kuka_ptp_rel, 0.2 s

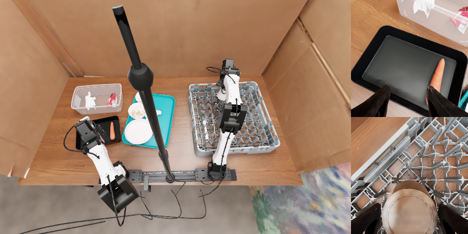R joints -8 123 118 -64 15 32, 495 -375 194, 35 -32 -88, -69 -73 -1, 59. L joints 38 48 34 -31 1 1, 218 407 175, 57 41 -71, 58 -81 0, 42. Camera -158 -20 1018, 48 -3 -88, -3 -100 1

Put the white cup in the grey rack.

R: PTP_REL {A1 0.11, A2 -0.53, A3 -4.06, A4 3.52, A5 -0.06, A6 0.09}
R: GRIP(18.1)
L: GRIP(41.6)
